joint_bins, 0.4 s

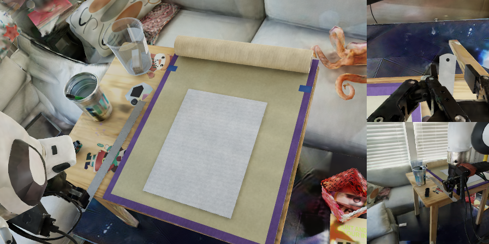R joints 15 -15 21 -137 6 121 48, 365 267 36, -2 0 -100, 27 96 0, 42. Camera 151 -179 724, 51 26 -82, 13 -97 -22

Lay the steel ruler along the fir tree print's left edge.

129 129 128 128 127 128 129 121
